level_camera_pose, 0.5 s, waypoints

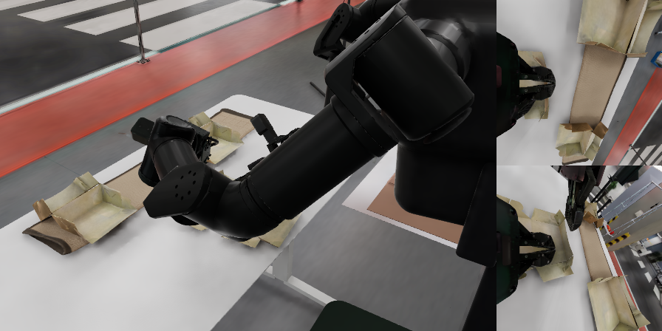R -70 721 988, -80 60 9, 41 43 81, 0. L -160 692 960, -14 89 43, 43 -34 83, 0. Camera 737, 0 54 84, 100 0 0
R483680497420560509541543581000 L460673490486589543543466583000

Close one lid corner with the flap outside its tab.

R483681497421561509541542581000 L458667486485588545553469579022
